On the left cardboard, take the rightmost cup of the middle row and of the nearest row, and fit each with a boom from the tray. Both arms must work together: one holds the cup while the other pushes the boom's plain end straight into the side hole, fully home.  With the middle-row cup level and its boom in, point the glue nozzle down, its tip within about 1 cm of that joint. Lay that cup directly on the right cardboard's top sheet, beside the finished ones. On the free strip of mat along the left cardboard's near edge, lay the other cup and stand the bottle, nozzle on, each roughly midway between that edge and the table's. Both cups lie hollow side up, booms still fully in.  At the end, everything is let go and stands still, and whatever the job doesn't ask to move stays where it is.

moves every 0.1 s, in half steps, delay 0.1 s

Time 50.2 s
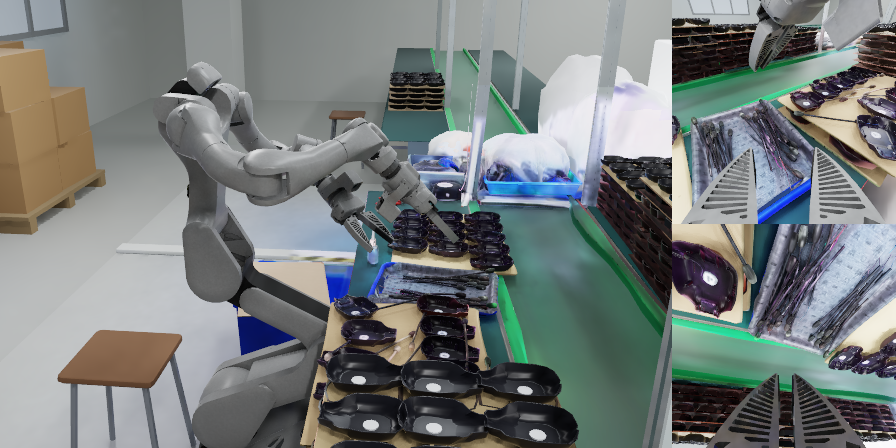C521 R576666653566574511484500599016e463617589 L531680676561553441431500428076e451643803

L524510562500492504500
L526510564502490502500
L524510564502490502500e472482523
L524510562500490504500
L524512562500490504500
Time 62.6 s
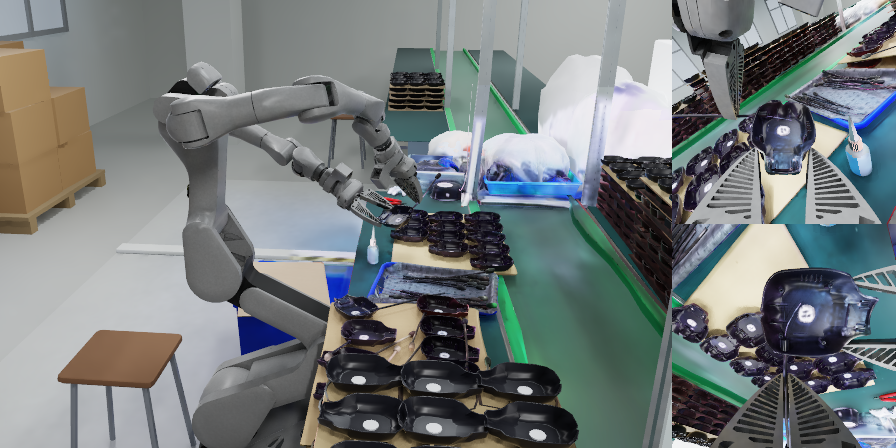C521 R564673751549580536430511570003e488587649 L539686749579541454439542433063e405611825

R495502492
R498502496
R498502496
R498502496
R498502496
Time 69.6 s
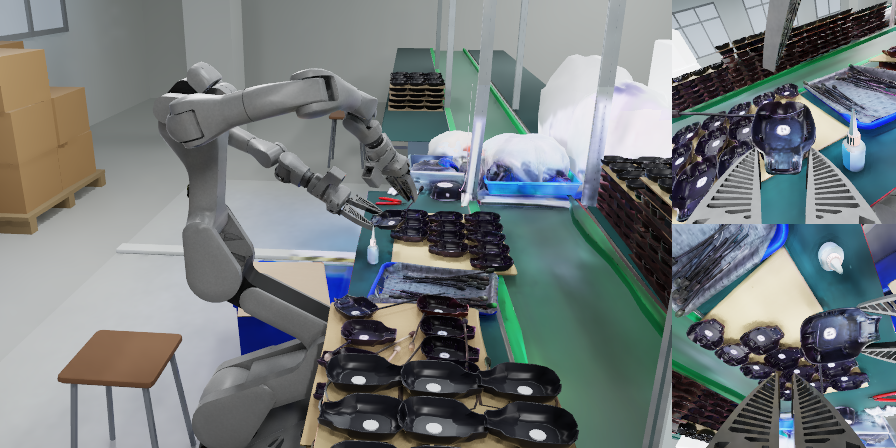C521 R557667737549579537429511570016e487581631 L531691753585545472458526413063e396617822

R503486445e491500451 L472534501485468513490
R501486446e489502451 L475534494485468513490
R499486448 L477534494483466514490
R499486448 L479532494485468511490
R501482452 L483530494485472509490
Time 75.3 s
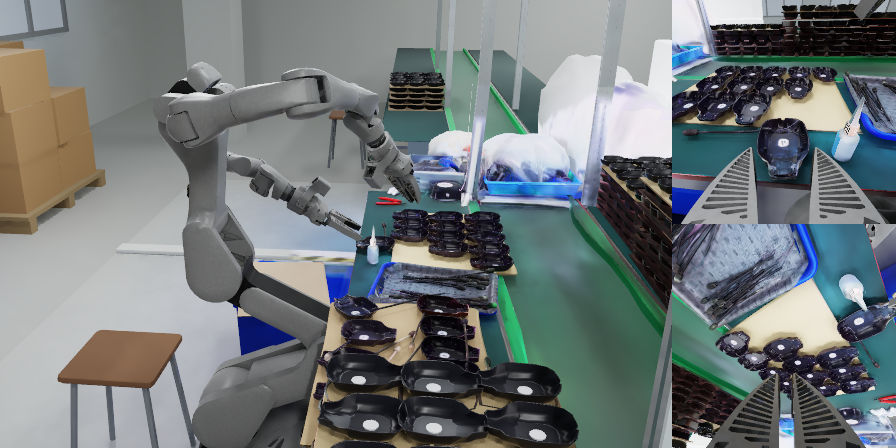C521 R557662719549579537429511570016e483578615 L518700752586552500499501400076e384635810

done
